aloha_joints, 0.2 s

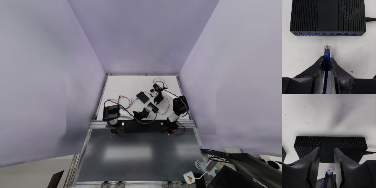R joints 22 95 62 -57 0 68, 235 -171 54, 0 0 -100, -71 -70 0, 22. L joints -82 96 38 22 -31 -21, 132 -72 48, 61 -62 -50, -71 -70 0, 12. Camera -171 11 954, 52 0 -86, -1 -100 -1
[-1.429, 1.667, 0.659, 0.387, -0.536, -0.359, 0.13, 0.384, 1.652, 1.085, -1.003, 0.001, 1.188, 0.25]

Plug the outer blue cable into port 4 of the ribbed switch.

[-1.428, 1.669, 0.662, 0.377, -0.525, -0.354, 0.00, 0.384, 1.652, 1.085, -1.003, 0.001, 1.188, 0.24]
